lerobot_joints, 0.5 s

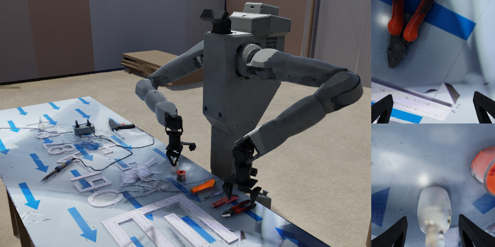R joints -52 -37 90 115 33 -35 82, 358 -11 57, -1 0 -100, 70 71 -1, 56. L joints 54 92 -86 -111 -37 -36 51, 372 499 99, -1 0 -100, -42 91 0, 90. Torso joints -71. Base. Head 0 54. Camera 1240 1434 877, -51 -79 -34, -84 55 0
{"right_j1.pos": -52.5, "right_j2.pos": -36.8, "right_j3.pos": 90.1, "right_j4.pos": 114.9, "right_j5.pos": 32.7, "right_j6.pos": -34.8, "right_j7.pos": 81.7, "right_grip.pos": 62, "left_j1.pos": 53.6, "left_j2.pos": 91.8, "left_j3.pos": -85.7, "left_j4.pos": -110.8, "left_j5.pos": -36.6, "left_j6.pos": -35.7, "left_j7.pos": 51.5, "left_grip.pos": 100, "t1.pos": -71.4, "forward.pos": 0.0, "left.pos": 0.0, "turn_left.pos": 0.0, "pan.pos": 0.0, "tilt.pos": 53.9}

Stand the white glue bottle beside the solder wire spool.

{"right_j1.pos": -59.2, "right_j2.pos": -39.5, "right_j3.pos": 86.9, "right_j4.pos": 122.7, "right_j5.pos": 27.9, "right_j6.pos": -37.0, "right_j7.pos": 87.7, "right_grip.pos": 100, "left_j1.pos": 53.6, "left_j2.pos": 91.8, "left_j3.pos": -85.7, "left_j4.pos": -110.8, "left_j5.pos": -36.6, "left_j6.pos": -35.7, "left_j7.pos": 51.5, "left_grip.pos": 100, "t1.pos": -71.4, "forward.pos": 0.0, "left.pos": 0.0, "turn_left.pos": 0.0, "pan.pos": 0.0, "tilt.pos": 53.8}
